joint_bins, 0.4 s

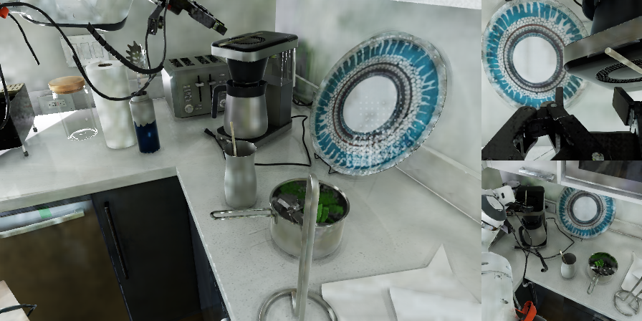R joints 30 27 -17 -66 -42 122 70, 814 110 396, 64 -50 -58, 63 78 3, 54. Camera 142 -562 545, 63 57 -52, 66 -75 -2

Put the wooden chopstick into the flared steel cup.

123 137 132 137 131 148 110 159
